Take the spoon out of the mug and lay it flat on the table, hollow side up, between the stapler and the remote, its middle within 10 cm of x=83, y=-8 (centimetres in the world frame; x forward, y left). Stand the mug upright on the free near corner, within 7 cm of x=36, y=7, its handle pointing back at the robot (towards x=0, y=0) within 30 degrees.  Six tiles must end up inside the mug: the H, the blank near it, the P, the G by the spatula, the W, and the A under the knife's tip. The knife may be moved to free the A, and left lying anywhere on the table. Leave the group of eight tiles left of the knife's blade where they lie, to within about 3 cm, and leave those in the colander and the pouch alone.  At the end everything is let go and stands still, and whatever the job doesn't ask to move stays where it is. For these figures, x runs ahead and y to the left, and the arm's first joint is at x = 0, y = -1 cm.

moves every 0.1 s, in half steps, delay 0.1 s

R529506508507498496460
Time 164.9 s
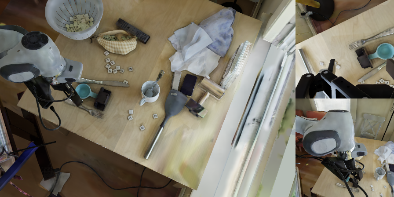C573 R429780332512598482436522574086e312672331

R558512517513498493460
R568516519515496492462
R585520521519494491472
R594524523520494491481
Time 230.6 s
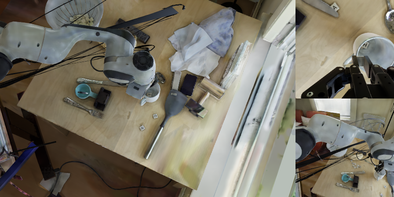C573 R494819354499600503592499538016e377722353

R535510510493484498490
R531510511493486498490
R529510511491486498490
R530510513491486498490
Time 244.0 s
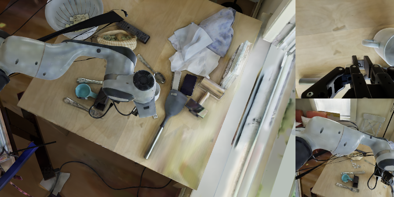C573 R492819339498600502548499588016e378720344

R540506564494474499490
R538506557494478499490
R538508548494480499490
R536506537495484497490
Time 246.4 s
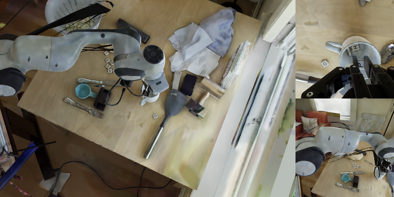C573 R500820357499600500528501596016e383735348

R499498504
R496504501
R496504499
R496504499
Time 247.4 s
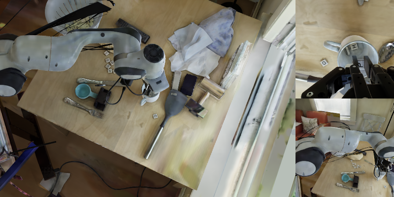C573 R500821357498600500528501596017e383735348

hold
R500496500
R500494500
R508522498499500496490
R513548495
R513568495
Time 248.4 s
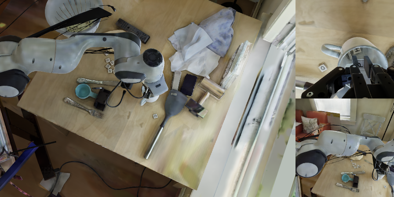C573 R500832356499600498528502596017e383739348

R513526501
R515516503503500497514
R515512503503500497508
R513510503503500497508
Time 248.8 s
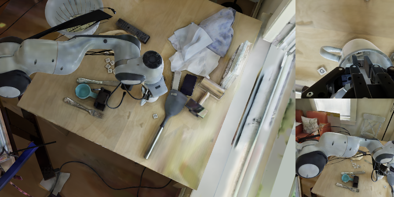C573 R500834356499600498528502596023e384741348

R513510503
R513510503
R513510503
R515510503
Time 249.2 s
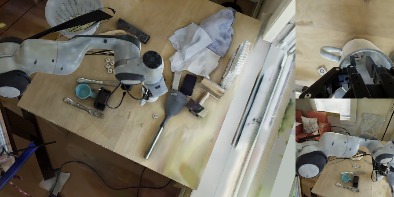C573 R500834356499600498528502596024e384742348

R513508503
R511504503
R507502502
hold
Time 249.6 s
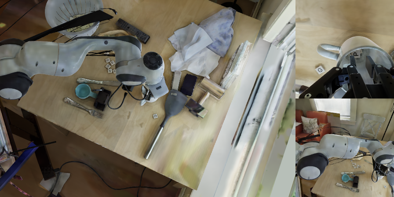C573 R502835356501600500528500596024e384743347

R490464500
R477430499
R479384499502486500500
R481346498502472500500
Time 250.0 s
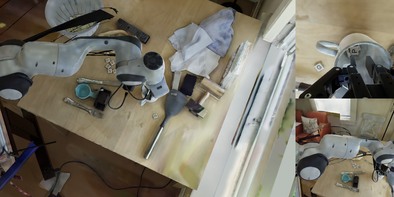C573 R503831356503600500528499596024e384741347

R481358474502462500500
R477388448503458503500
R472430437501464506500
R475468420501466506500
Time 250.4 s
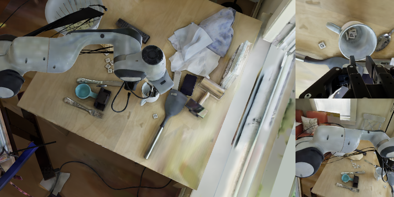C573 R506812352507600503510496599024e383733344

R481490414501466504500
R485496411501466504500
R486496433501472504500
R490506434500470502517
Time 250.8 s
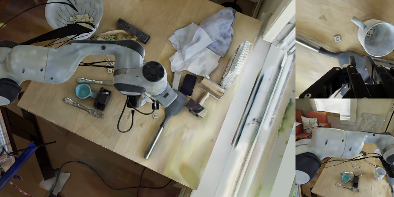C573 R507812337507600506495495600025e383733337

R497516435500464500517
R501520442500466498515
R501546461499466496506
R500570482501464496500
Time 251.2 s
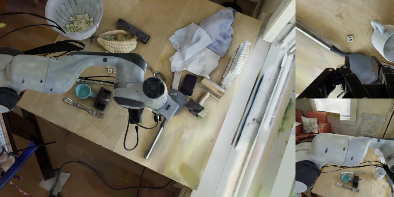C573 R507816328507599508480493598041e384735333

R500562500499472496500
R496574509499472496500
R495578514499470494500
R494560510499474494500
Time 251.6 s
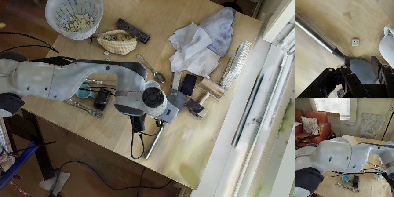C573 R508826329508599510468493595041e384739332

R492560508499476496500
R489554505499478496500
R491550506499478496500
R491544504499480496500
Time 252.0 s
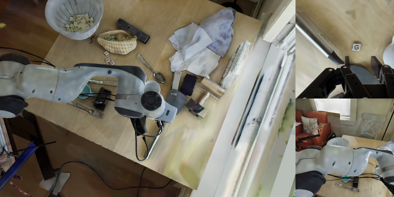C573 R507835330510599511459494591041e385742332

R491536504498482499500
R491530504498484499500
R491524506498486499500
R493520506497488497500
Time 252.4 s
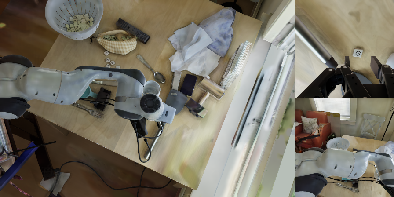C573 R507841330510599512453494588041e385745332

R495518503498488499500
R493518504498490499500
R492518502498490499500
R494514501498490499500
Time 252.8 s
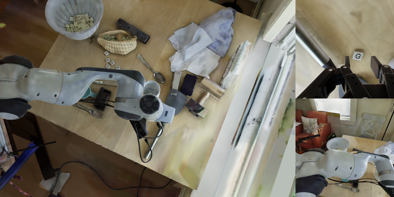C573 R507844331510599513451494587041e385746332

R494508501498492499500
R494502501498494499500
R494498501498494499500
R494498501498494500500
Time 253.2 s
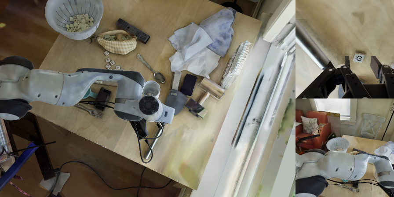C573 R507845331511599513450494586041e386747331

R492498502498494500500
R492498502
R492498500
R492496500
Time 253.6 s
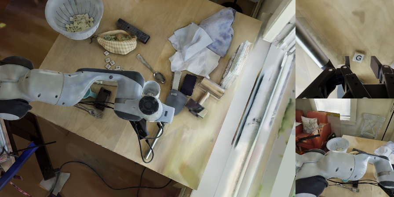C573 R507846331511599513448495585041e386747331

R494494499
R494492499
R496492501
R498494500
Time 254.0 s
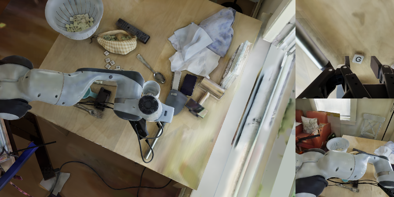C573 R506845331511599512447495585041e385746332

hold
hold
hold
hold
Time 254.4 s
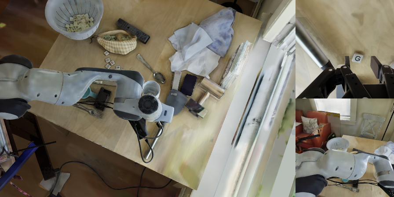C573 R506845331510599513447495585041e385745332

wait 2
R502506500
R504512499500504500500
R506514499
R506520499
R508524498
R510524498
R510526498
R514526499
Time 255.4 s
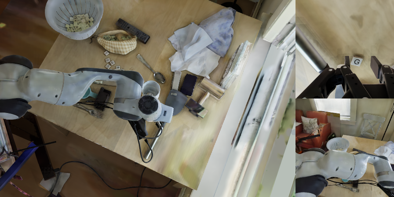C573 R505847331509599513447494585041e385746332

R514522499
R516524498
R516524498
R516522498
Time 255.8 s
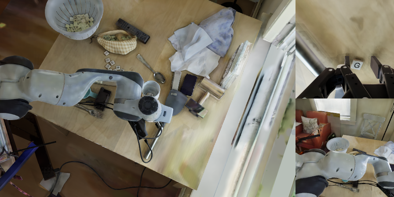C573 R505849331509599513447494585041e386747332

R516526496
R500500500500500500500
hold
hold
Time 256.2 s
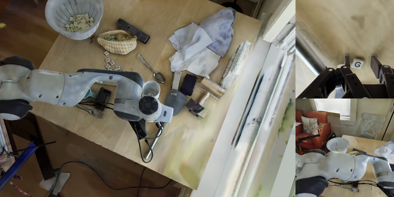C573 R505849331509599512447494585041e386748332

hold
R500500500
R500498500
R500498500500500500460
R500498500500500500460
R500498500500500500460
R498500500500500500470
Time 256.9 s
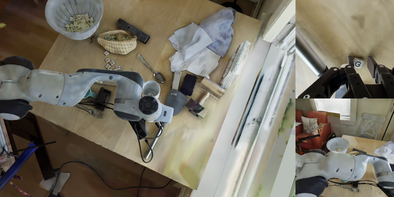C573 R506849331510599512447495585020e386748332

R498500500500500500479
R498500500500500500480
R498500500500500500480
R500500500500500500480
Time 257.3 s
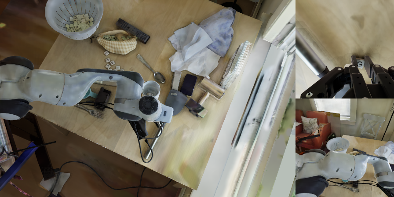C573 R505849331509599512447494585019e386747332

hold
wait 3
R500458500
R500414500
R500370500
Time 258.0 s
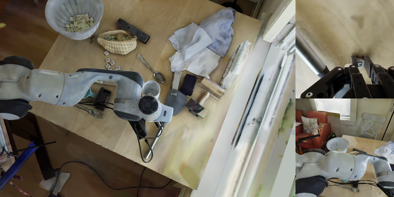C573 R506846332510599512447495585019e385744332

R496340501
R482348521498512509490
R472366538495524514490
R466420564492538518490
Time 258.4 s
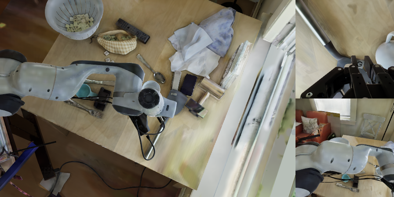C573 R507821335511599512452494587019e383733334

R465466578490546519490
R473498560491536514490
R477512551491534513490
R481514540491534513490
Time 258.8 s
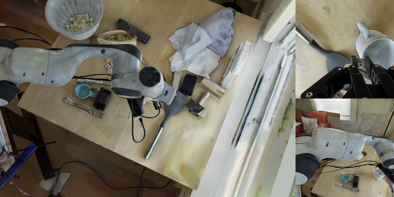C573 R504818346507599508466494594019e382729339

R484508535491534513490
R490504527492528510490
R496504526492524508490
R501504522493520506490
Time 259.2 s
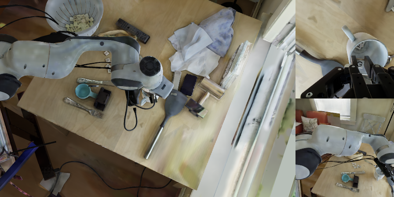C573 R501819351503600505480495598019e381729343

R503506520493518506490
R505508519493516504490
R506508517493516504490
R506510517493514504490
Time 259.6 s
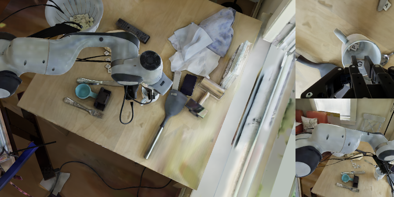C573 R500819354502600504487496599019e381729345

R506508517493514504490
R508508515493512504490
R508508508495508503490
R509508504494506501490
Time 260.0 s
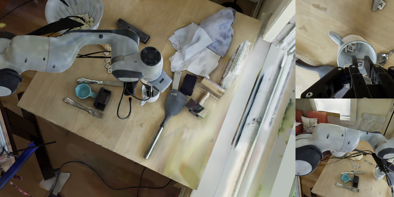C573 R499819357500600503492497600019e381730346

R510508500496504501490
R510506500
R511506502
R513502503
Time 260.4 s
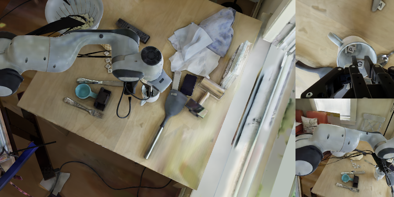C573 R498821356499600502493498600019e382732346

R517494504
R518484506
R516478506
R509480504
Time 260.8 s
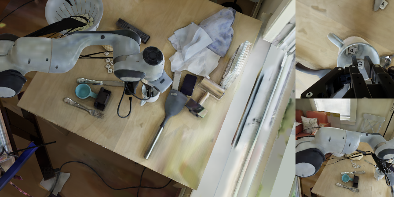C573 R500822357499600501494499600019e383735347

R504488501
hold
R496502499
R496504499
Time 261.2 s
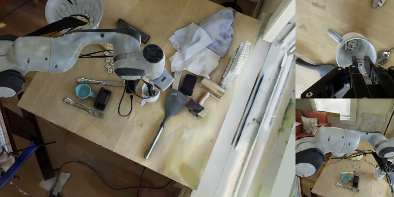C573 R501820357500600501494499600019e383735347

R496502499
R496502499
R496502499
R496502499
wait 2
R500496500
R500494500
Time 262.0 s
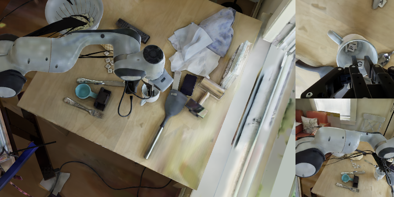C573 R500821357499600501494499600019e383735347

R500494500
R500494500
R500496502
R500496502
R502500501
hold
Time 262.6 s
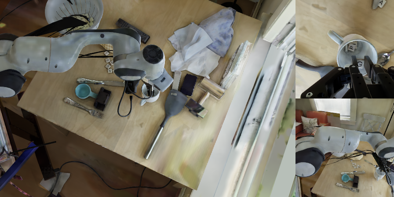C573 R500820356500600501494499600019e383734347

hold
hold
hold
hold
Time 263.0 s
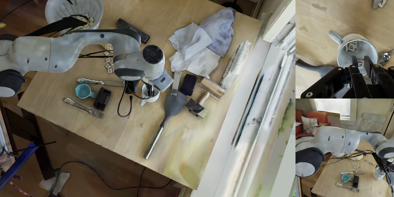C573 R500820357500600501494499600019e383734347

hold
R504528501
R508554498498500500490
R510574498
R514586497
R516576498
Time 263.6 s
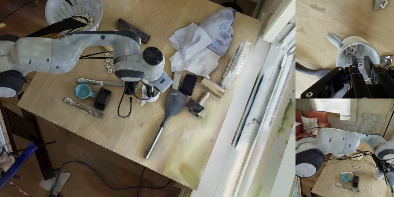C573 R499827356498600500494500600018e383737347

R518560498
R518538498
R518522498
R518512498501500496514
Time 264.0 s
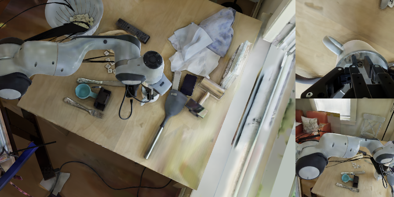C573 R499834357498600500493500600018e384741347

R516508498501500498507
R514506497500500498507
R514508497
R512508497
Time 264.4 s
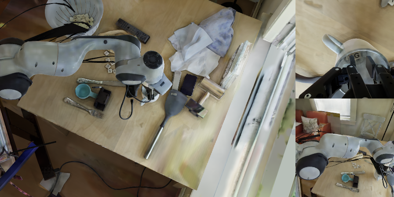C573 R500834357499600500493500600025e384742347

R511508495
R509506496
R508502498
R504502501
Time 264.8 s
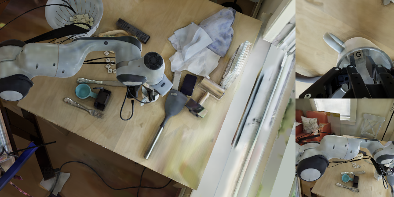C573 R501835356499600499493500600025e384744346

R504502501
R494464499
R485428499
R487382499500504500500
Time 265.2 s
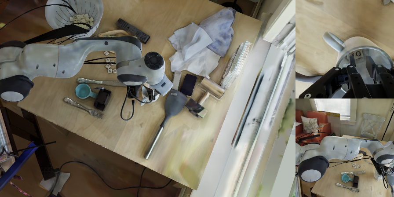C573 R501834356500600499493500600025e384744346

R490338500500508500500
R486358501500508502500
R457388508499510502500
R430424515499510502500
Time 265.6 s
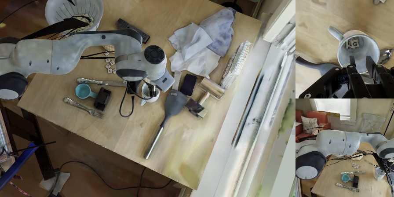C573 R503817356501600501495499600025e383735347

R408448520499512502500
R393464526499512502500
R379474527498512500500
R370480525498512500500
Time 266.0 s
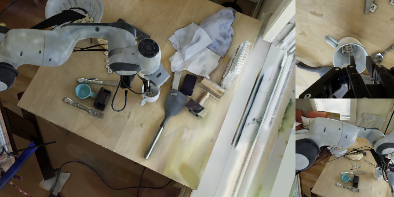C573 R494814361500600501498499600025e378722349

R386482515498510500500
R392500512498510500514
R399516510500512498514
R401532509499512496512
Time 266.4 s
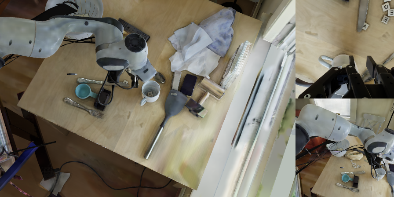C573 R482817364498600500501500600036e372711353

R419524507499510496500
R424528508499510496500
R428532509501510496500
R429542511501512494500
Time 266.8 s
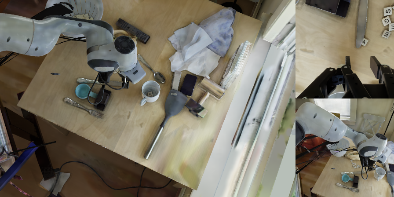C573 R473827366497600499504501600040e369708354

R439530511501512496500
R438532515503512495500
R440528516503510495500
R442528516505510495500
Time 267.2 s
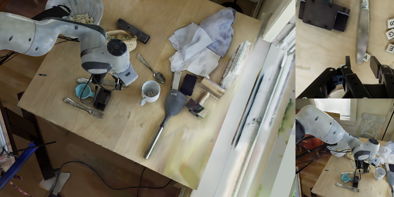C573 R466836367498600498507502600040e368707356

R446524517505510495500
R456514515505510495500
R464506513503508495500
R470500511503508495500
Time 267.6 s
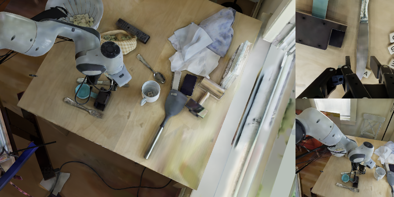C573 R459843369497600498508502600040e367707358

R474498510503508495500
R476496510505508495500
R478496509505506495500
R480496509505506495500
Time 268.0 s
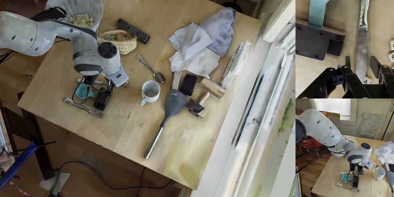C573 R457845370497600498509502600040e367707358

R480494509503506495500
R481494509503506495500
R485490508503506495500
R489486507503506495500
